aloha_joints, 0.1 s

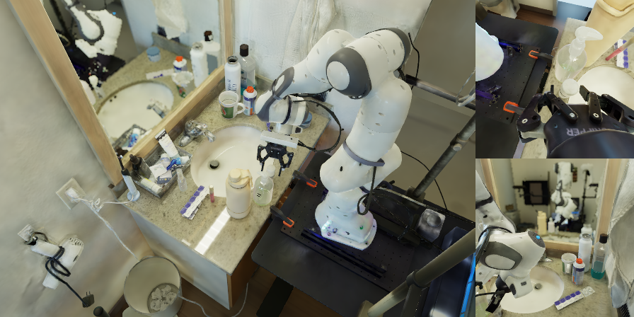R joints -33 4 10 -157 36 132 19, 289 -21 88, -16 56 -81, 96 28 0, 67. Camera -1 673 1193, 32 -50 -81, -84 -54 0
[-0.570, 0.066, 0.183, -2.744, 0.635, 2.297, 0.330, 0.76]

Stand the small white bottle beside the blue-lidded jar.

[-0.570, 0.066, 0.183, -2.744, 0.635, 2.297, 0.330, 0.31]
